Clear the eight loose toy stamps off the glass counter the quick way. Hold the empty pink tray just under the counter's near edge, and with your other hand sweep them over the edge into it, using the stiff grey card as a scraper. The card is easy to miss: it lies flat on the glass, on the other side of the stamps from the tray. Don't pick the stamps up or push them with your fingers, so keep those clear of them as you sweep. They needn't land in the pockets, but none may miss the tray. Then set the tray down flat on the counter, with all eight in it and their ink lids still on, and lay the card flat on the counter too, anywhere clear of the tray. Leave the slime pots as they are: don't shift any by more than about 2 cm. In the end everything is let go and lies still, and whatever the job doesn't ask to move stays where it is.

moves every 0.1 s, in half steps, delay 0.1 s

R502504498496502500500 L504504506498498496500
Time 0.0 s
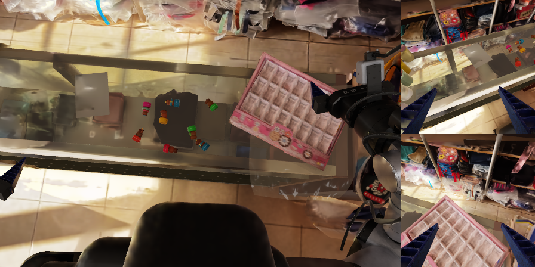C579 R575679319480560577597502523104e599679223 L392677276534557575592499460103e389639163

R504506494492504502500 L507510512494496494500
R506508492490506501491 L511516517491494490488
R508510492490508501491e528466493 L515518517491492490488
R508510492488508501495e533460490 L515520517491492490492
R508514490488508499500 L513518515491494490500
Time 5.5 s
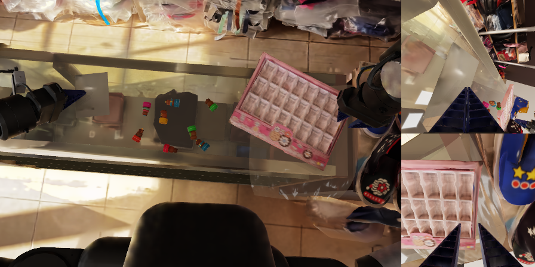C579 R590704297496600497589503454030e609634241 L421711320553565554550424541003e373623234

R504502498496502500500 L504504504
R502502498 L504506506498498496500
R500502498e498486502 L502504504e496516498
R502502498498502500500e498484502 L500504502498498498496
R506502498 L502504504498498498500
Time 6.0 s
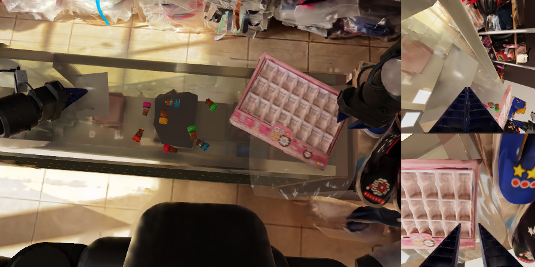C579 R590704297495600495588502452030e609633242 L421712322554564554548423543001e373625235

R504502498496502500500 L504506504496498498500
R502502498 L504504504496498498500
R500502498498502502500 L504504504498498496500
R502502498498504502500 L504504504
R502502498e498486504 L502504502
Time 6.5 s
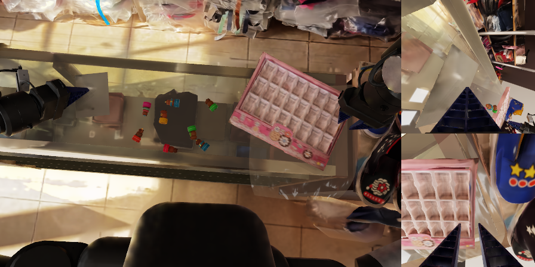C579 R591705296495600493587501451030e609633243 L422713323555564554546423545000e373626236

Re498486504
R504500500
hold
hold
hold
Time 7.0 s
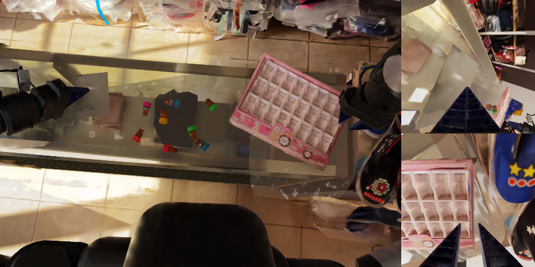C579 R591705296495600493586501450030e609631243 L422713323555564554545423545000e373626236

hold
hold
hold
hold
L500504500
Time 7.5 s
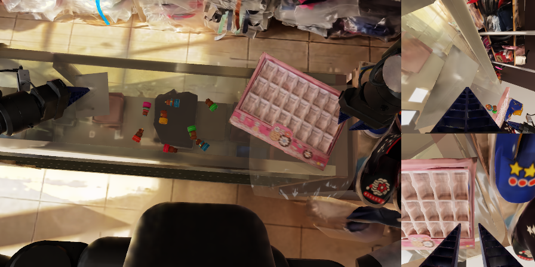C579 R591705296494600493586501450030e608631243 L422713323555564554545423545000e373626236

L500506500
L498508498
L498506500
L500506500
L500506500
L498508500
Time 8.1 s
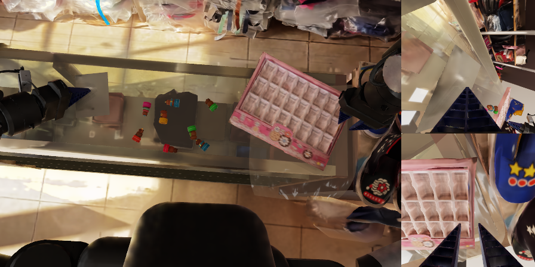C579 R591705296494600493586501450030e608631243 L423715323555564554545423545000e373627236

L498506500
L500506500
L500506500
L498508500
L498506500
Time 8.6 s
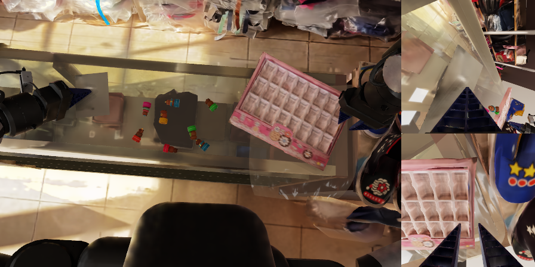C579 R591705296494600493586501450030e608631243 L423716323555564554545423545000e373628237

L500506500
L500506500
L498508500
L498506500
L498506500
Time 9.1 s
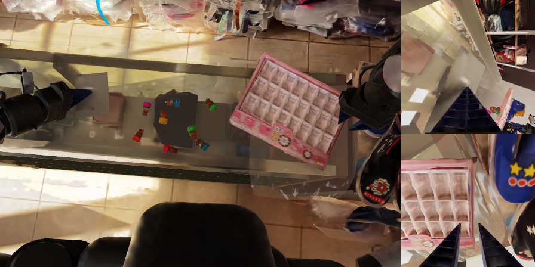C579 R591705296494600493586501450030e608631243 L422718323555564554545423545000e374629237

L500506500
L500506500
L498506498
L498508498
L500500500
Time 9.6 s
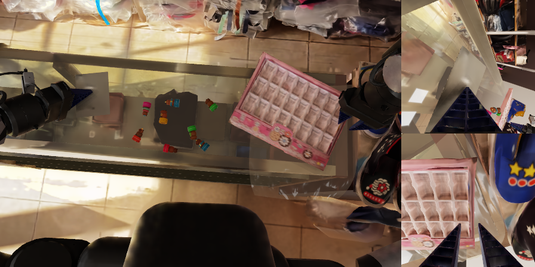C579 R591705296494600493586501450030e608631243 L423718323555564554545423545000e374630238

hold
hold
hold
L498504492
L497504486
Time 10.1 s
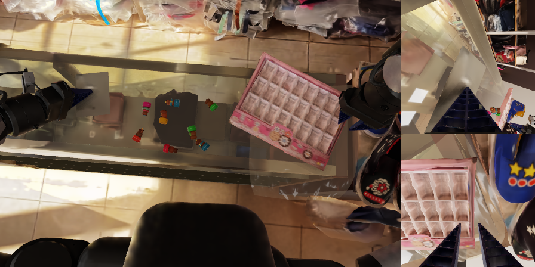C579 R591705296494600493586501450030e608631243 L423718323555564554545423545000e373630237

L497504476
L498504470
L498504468
L498504468
L498504468
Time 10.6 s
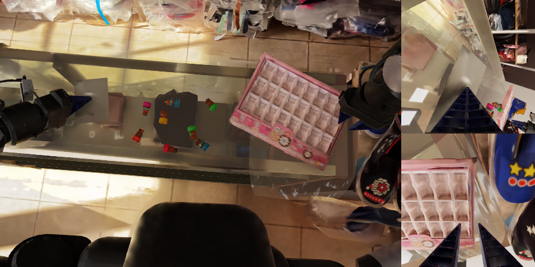C579 R591705296494600493586501450030e608631243 L422718318555564554545423545000e372629233

L497504472496502502500
L499504482
L498504492
L498504496
L498504496
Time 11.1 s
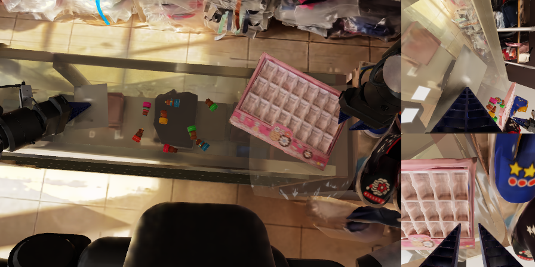C579 R591705296494600493586501450030e608631243 L422718314555565553546424546000e372627231

L498504496
L498504496
L498502496
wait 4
Le500500500
L496498500500500502500e500496500
L490494501502502504500e500490498
L484488503502502506500e502486496
L480480507504502508500e502480494
L475472511505504510500e502476492
L474468509505504510500e503474490
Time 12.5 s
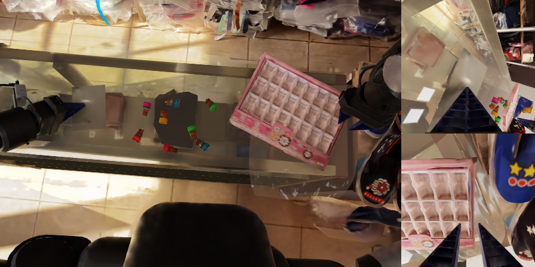C579 R591705296494600493586501450030e608631243 L418716313552568552551426544000e372624230

L465464510505502510500e503474486
L460462508505500512500e501474480
L456458508505498512500e501474476
L456458506505498510500e499478472
L454460504505496510500e500484468
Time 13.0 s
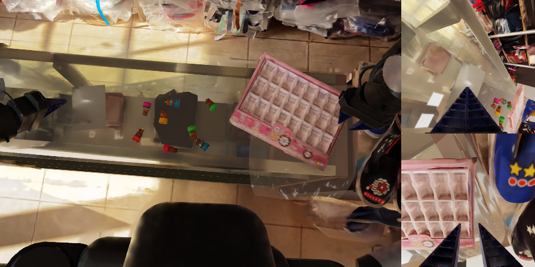C579 R591705296494600493586501450030e608631243 L408709314545571554559431542000e372618225

L448462499506494508500e498490462
L452462498506492506500e494498458
L456468498506492504500e494508456
L464474496506492500500e492516458
L470482494504490498500e492524460
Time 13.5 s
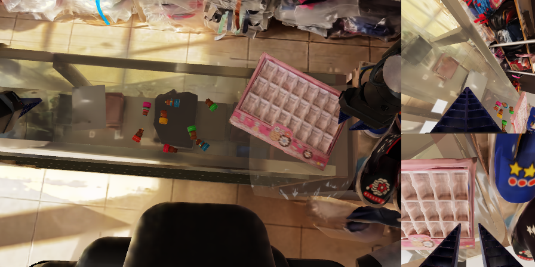C579 R591705296494600493586501450030e608631243 L395702312537572559560433544000e371617216

L476490495504490496500e492530464
L490498495502494492500e492538470
L502506496503494490500e491546476
L512510503503496490500e493552482
L528516505501498488500e495554490
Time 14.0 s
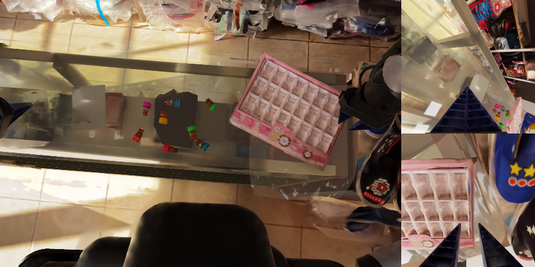C579 R591705296494600493586501450030e608631243 L391703309536570562554430548000e370626208

L538520510501500488500e496556500
L547522512501502488500e498558506
L557522515499506486500e499558512
L563520517499508488500e501554520
L563518519499506490500e503550522
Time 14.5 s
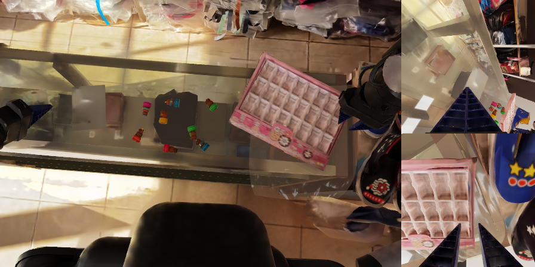C579 R591705296494600493586501450030e608631243 L401710310544567560547426549000e369639208

L565516517501508490500e505544524
L565512517501510490500e505538526
L559510515498508494500e507534526
L551506515500508496500e505528524
L545502512502508496500e505522520
